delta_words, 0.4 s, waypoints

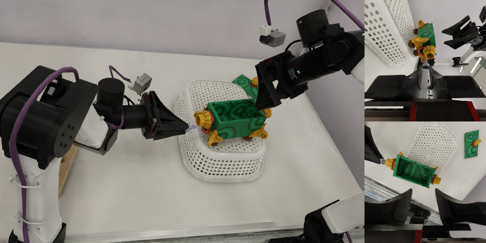R 301 484 581, -36 82 44, 77 0 63, 67. L 108 576 544, 95 5 31, 10 -98 -17, 20. Camera 731, 14 71 69, 98 -19 0

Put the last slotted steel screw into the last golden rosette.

R right 0 tipaway 0 close 1 L up 15 away 7 tipaway 4 ccw 2 tipright 2 close 20
